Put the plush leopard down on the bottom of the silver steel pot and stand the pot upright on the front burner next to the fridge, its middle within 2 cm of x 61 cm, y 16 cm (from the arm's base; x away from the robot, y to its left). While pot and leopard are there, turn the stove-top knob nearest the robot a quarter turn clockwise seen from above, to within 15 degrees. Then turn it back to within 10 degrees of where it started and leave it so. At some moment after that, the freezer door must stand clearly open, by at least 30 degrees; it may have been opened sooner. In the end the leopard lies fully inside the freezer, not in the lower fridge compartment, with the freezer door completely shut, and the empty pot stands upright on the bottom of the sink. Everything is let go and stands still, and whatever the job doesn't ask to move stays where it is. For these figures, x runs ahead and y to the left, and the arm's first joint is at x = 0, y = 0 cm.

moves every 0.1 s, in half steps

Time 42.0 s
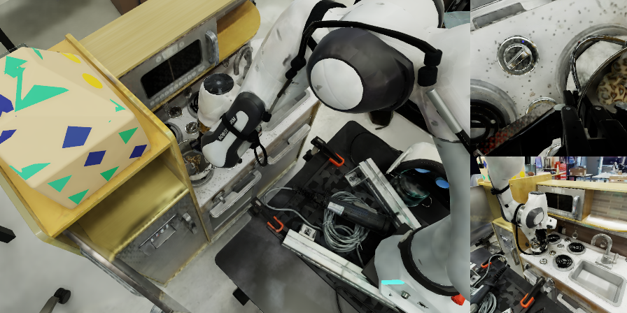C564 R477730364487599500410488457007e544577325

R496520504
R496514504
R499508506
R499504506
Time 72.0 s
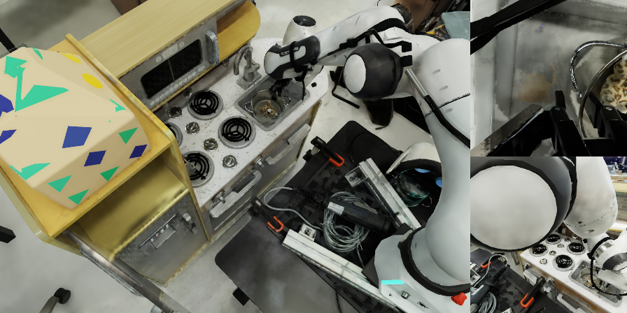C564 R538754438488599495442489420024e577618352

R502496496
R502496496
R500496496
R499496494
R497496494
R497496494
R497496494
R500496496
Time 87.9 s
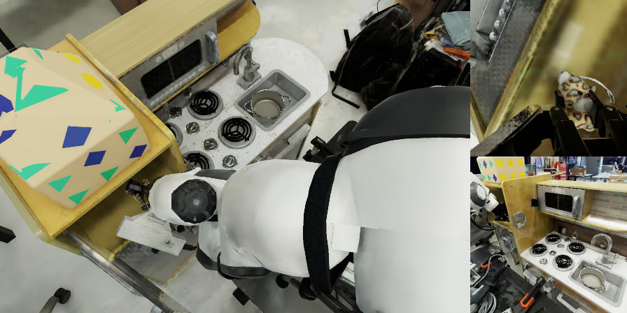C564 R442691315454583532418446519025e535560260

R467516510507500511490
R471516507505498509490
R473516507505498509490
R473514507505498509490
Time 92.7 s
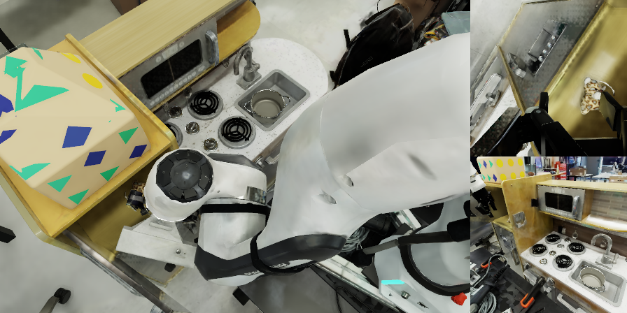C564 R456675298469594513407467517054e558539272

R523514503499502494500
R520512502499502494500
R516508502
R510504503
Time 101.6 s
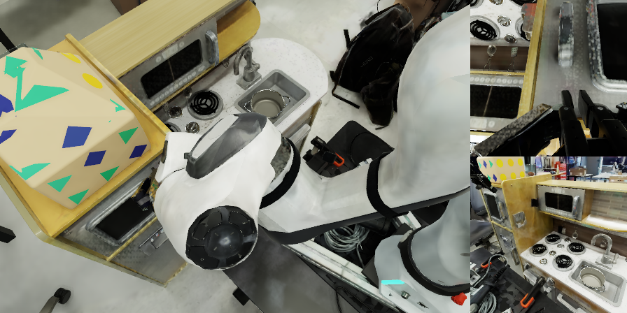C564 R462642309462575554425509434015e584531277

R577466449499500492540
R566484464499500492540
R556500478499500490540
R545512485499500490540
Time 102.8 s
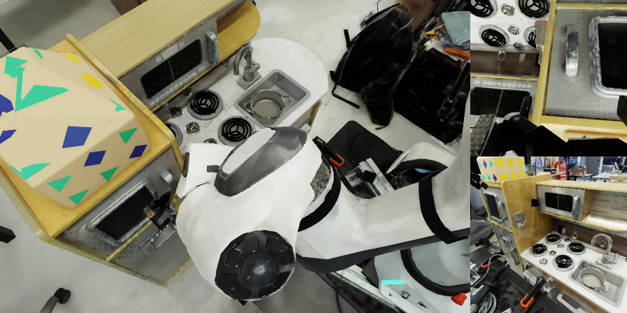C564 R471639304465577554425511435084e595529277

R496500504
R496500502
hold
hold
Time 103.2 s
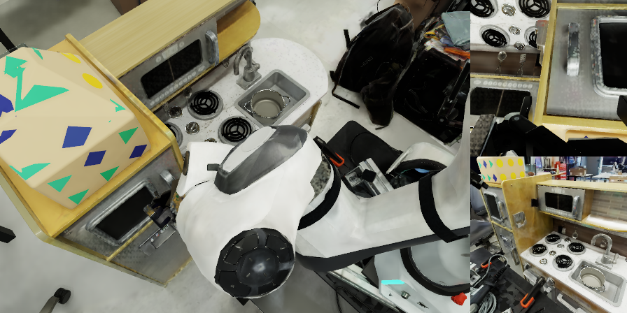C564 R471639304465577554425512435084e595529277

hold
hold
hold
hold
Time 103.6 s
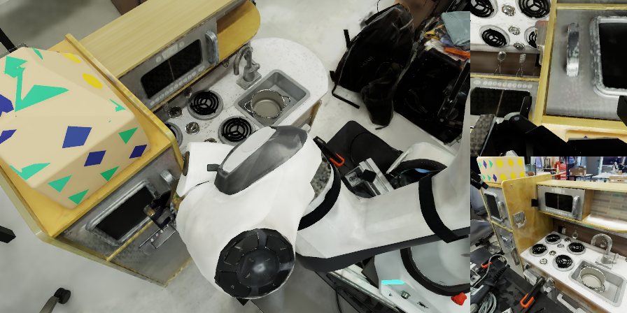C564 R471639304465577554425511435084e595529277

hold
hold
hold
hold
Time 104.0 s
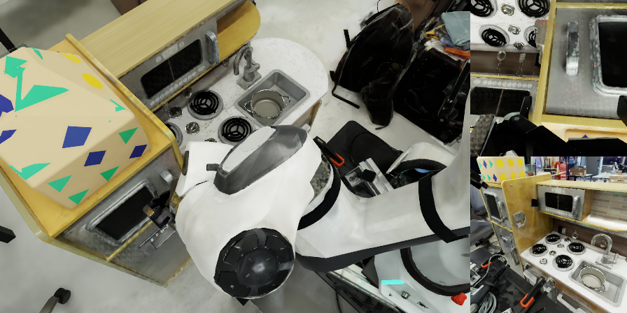C564 R471638304465577554425511435084e595529277

hold
hold
hold
hold
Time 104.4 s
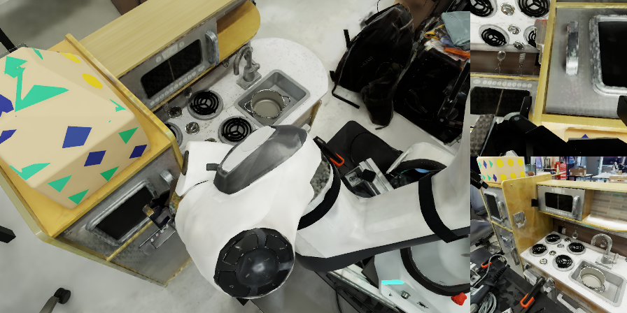C564 R471638304465577554425511435084e595529277

done
